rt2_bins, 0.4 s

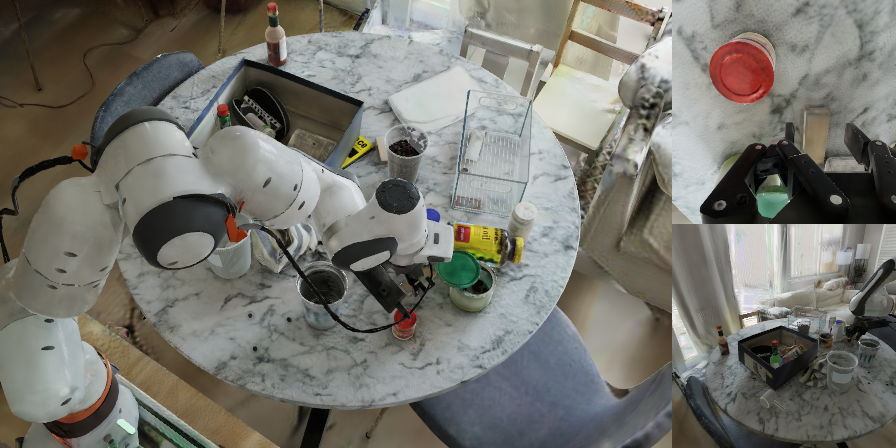R 542 -324 41, 18 -5 -98, 35 94 2, 51. Camera -144 -608 1266, 48 32 -82, 56 -83 0

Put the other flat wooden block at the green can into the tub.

0 129 128 124 128 128 128 102
